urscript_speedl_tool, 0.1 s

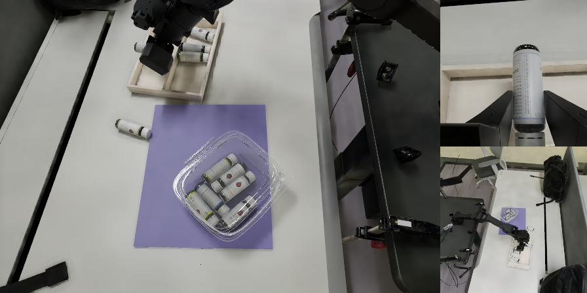R -168 509 522, -61 77 19, 24 -6 97, 22. Camera 577, -2 89 45, 100 2 0

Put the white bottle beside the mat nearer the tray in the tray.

speedl(in_tool([-0.032, 0.215, 0.019, -0.13, 0.06, -0.21]), a=5)
rq_move(203)
